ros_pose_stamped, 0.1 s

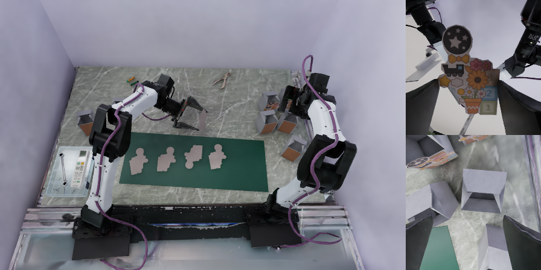R 371 -433 152, 57 -16 -81, -34 -94 -5, 87. L 335 -50 171, -34 -87 -35, 80 -47 38, 73. Camera -160 24 952, 48 -9 -87, -8 -100 6
right_pose: {position: {x: 0.3709, y: -0.4333, z: 0.1518}, orientation: {x: 0.935, y: -0.172, z: 0.308, w: 0.028}}
right_gripper: {position: 0.0869}
left_pose: {position: {x: 0.3354, y: -0.0504, z: 0.1711}, orientation: {x: 0.761, y: 0.313, z: -0.394, w: 0.410}}
left_gripper: {position: 0.0731}

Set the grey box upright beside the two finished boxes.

right_pose: {position: {x: 0.3692, y: -0.4477, z: 0.1487}, orientation: {x: 0.936, y: -0.188, z: 0.292, w: 0.054}}
left_pose: {position: {x: 0.3354, y: -0.0504, z: 0.1711}, orientation: {x: 0.760, y: 0.312, z: -0.394, w: 0.411}}
left_gripper: {position: 0.0672}
